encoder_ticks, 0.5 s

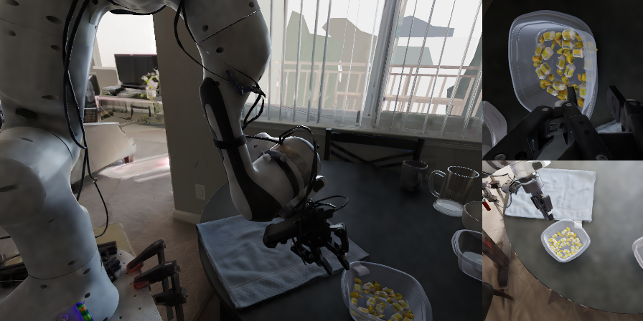R joints -16 21 -8 -134 -112 161 51, 499 -237 92, 34 -53 -78, -45 64 -63, 38. Camera 55 -508 557, 51 76 -40, 83 -55 0
1870,2284,1954,523,775,3880,2631,38

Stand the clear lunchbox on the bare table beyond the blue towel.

1863,2285,1957,530,753,3892,2651,38
